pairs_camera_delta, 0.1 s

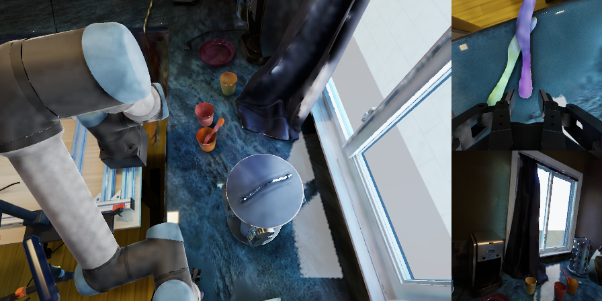R -92 421 718, 3 46 89, 22 -87 44, 32. Camera 892, -1 -45 -89

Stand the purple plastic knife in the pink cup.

position x=+1 y=+9 z=+12 rotation rx=+0.2 ry=-1.1 rz=+1.2 grip=+1
